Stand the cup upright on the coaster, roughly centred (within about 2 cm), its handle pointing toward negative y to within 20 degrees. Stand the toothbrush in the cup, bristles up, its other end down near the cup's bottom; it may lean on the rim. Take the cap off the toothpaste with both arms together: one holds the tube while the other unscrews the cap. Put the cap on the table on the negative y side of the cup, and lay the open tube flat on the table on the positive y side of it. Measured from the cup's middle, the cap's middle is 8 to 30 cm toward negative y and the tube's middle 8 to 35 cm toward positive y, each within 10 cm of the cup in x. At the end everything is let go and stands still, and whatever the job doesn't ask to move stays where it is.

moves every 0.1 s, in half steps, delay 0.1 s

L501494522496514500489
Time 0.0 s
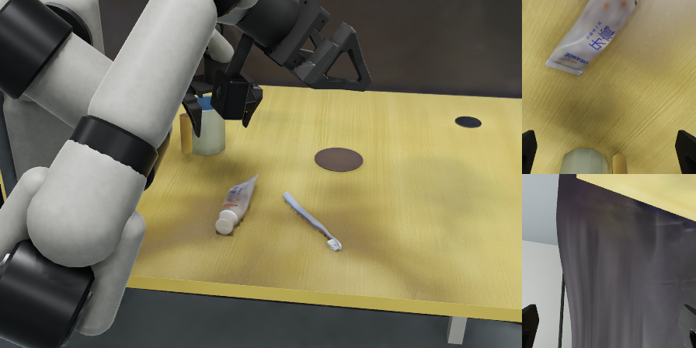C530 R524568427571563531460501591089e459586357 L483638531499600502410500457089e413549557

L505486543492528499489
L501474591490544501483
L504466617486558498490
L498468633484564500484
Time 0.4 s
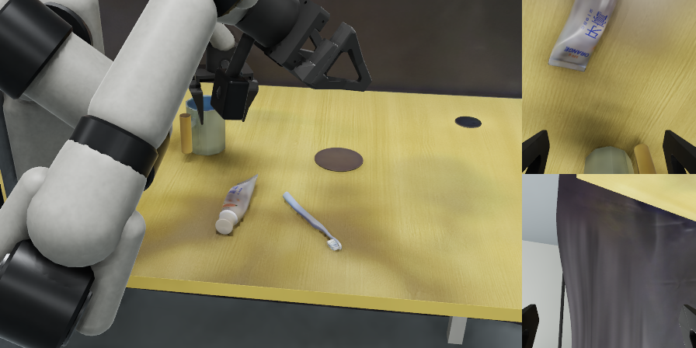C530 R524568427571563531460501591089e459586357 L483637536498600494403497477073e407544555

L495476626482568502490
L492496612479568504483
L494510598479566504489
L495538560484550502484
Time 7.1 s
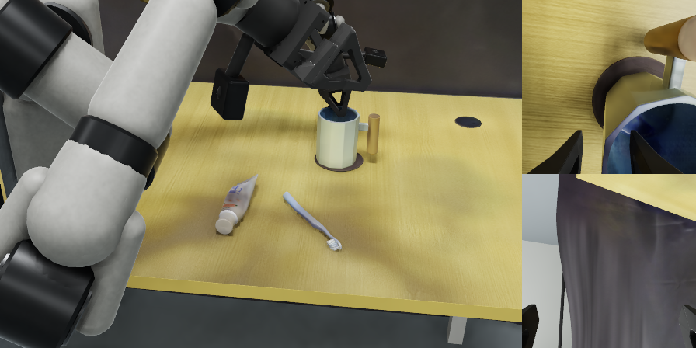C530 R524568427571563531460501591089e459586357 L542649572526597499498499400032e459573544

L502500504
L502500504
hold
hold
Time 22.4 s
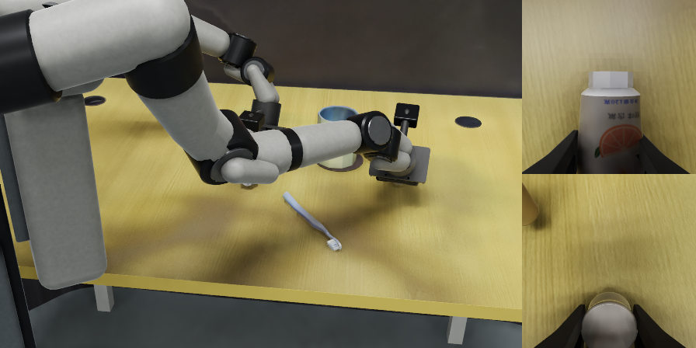C530 R568666540519568571596500473030e488608457 L498669543483588455405498531035e432581555

R500502500500500500521 L502500500500500498532
R498498504 L500500502500500500511
hold
hold
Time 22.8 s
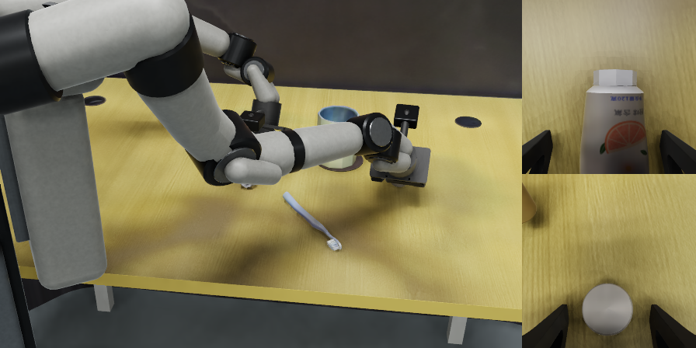C530 R569667540520568571597499474051e489608456 L499669543484588455405499531069e432581555

hold
hold
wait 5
R499482492 L505482509
R496464481 L508464519
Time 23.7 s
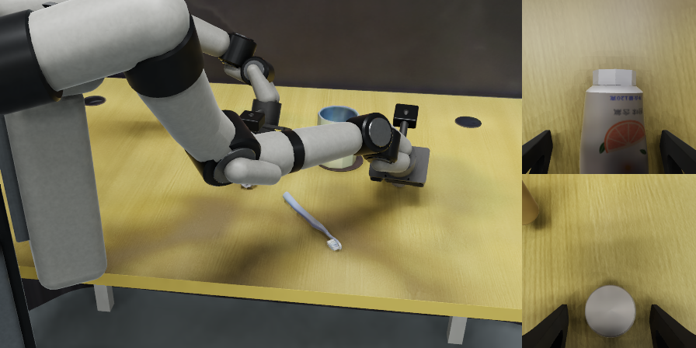C530 R568667540520568571597499474051e488608456 L498669543484588455405499532069e432581555

R499446456506498497500 L519430528502496498500
R501446430509498493500 L529400540504492497500
R517470395514500486500 L545400493514478500500
R527492380521498478500 L555416444520466502500
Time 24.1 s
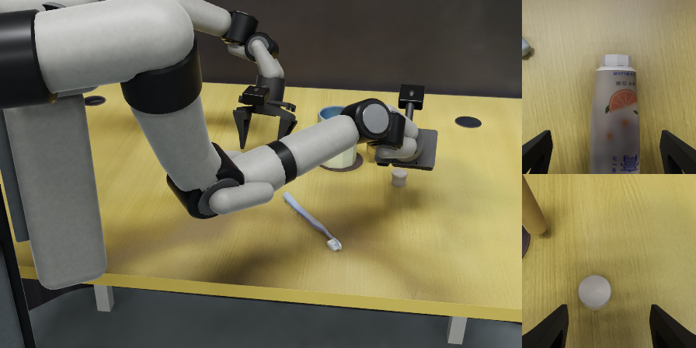C530 R569653533523563574596496473051e483616450 L501658547484588455405498531069e431575556

R536502371525500475511 L558434400522462501495
R536502367523500475511 L557448398524458501495
R533490379525498473516 L555454398524458503490
R535486381525498473511 L561450393524460501493
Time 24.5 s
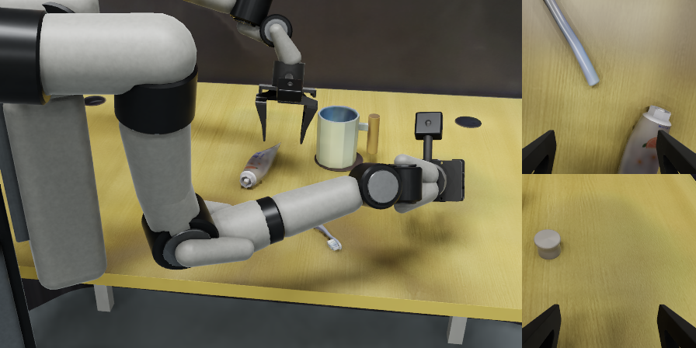C530 R577649506534541585594482471063e475627434 L512644530493595469400492497063e432563556

R534486387523498475515 L563458379522462499490e589492464
R531492395523498477510 L562468375522462499494
R522496422516498482515 L554500386520466500490
R519492444510498487510 L549526391518470500493
